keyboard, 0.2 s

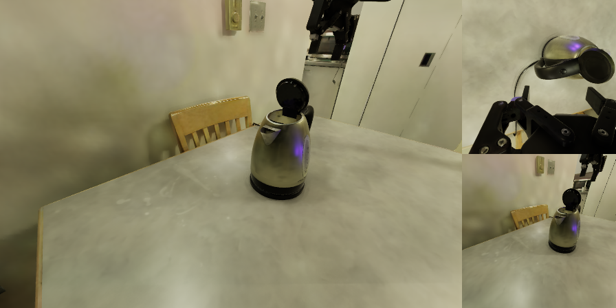R 235 35 521, -15 98 -15, -86 -20 -47, 87. Camera 363, -1 52 86, 100 1 0

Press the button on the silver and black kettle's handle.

esc
